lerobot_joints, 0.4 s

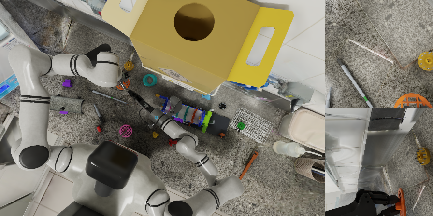R joints 24 95 -135 -108 -96 -17 232, 298 103 140, 29 92 -25, -16 -21 -96, 19. L joints -79 -72 126 91 91 106 -307, 330 166 142, 9 16 -98, 84 -54 -1, 18. Camera 216 -84 933, 10 4 -99, 41 -91 0
{"right_j1.pos": 23.6, "right_j2.pos": 94.6, "right_j3.pos": -134.6, "right_j4.pos": -108.0, "right_j5.pos": -96.4, "right_j6.pos": -17.0, "right_j7.pos": 231.7, "right_grip.pos": 31, "left_j1.pos": -79.4, "left_j2.pos": -72.3, "left_j3.pos": 125.5, "left_j4.pos": 91.2, "left_j5.pos": 91.4, "left_j6.pos": 105.9, "left_j7.pos": -307.3, "left_grip.pos": 28}

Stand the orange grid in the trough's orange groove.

{"right_j1.pos": 27.1, "right_j2.pos": 98.8, "right_j3.pos": -134.4, "right_j4.pos": -103.5, "right_j5.pos": -99.9, "right_j6.pos": -17.0, "right_j7.pos": 234.4, "right_grip.pos": 32, "left_j1.pos": -79.4, "left_j2.pos": -72.3, "left_j3.pos": 125.5, "left_j4.pos": 91.2, "left_j5.pos": 91.4, "left_j6.pos": 105.9, "left_j7.pos": -307.3, "left_grip.pos": 0}
